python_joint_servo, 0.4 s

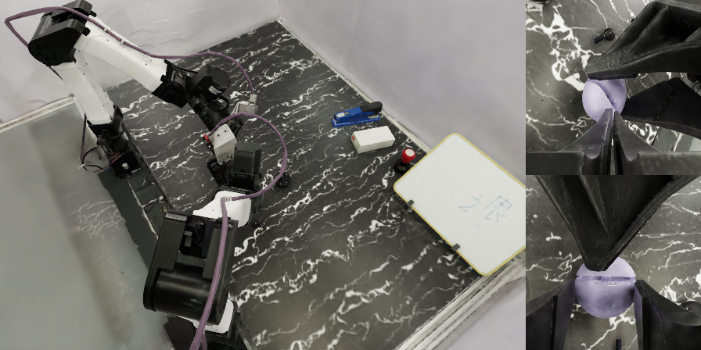R joints 45 87 37 12 -25 -31, 230 5 77, 21 82 -54, 97 -11 21, 50. L joints -31 87 41 3 39 -17, 231 28 94, 16 -84 -52, -59 -51 63, 0. Camera 13 -445 831, 30 45 -84, 83 -56 0
right.servo_j([0.781, 1.512, 0.653, 0.217, -0.445, -0.548])
right.gripper.move(0.050)
left.servo_j([-0.538, 1.512, 0.709, 0.053, 0.688, -0.305])
left.gripper.move(0.000)

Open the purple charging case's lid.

right.servo_j([0.786, 1.504, 0.654, 0.241, -0.456, -0.548])
right.gripper.move(0.007)
left.servo_j([-0.510, 1.538, 0.691, 0.059, 0.698, -0.267])
